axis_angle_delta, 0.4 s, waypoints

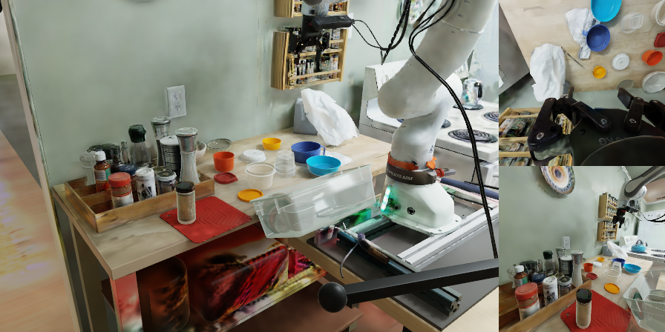R 483 -53 338, 18 -5 -98, 13 99 -3, 87. Camera -598 973 572, 75 -54 -39, -58 -81 0

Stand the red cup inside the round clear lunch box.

position: 1.8 13.7 -9.5; rotation: 0.20 0.86 0.47 5.2
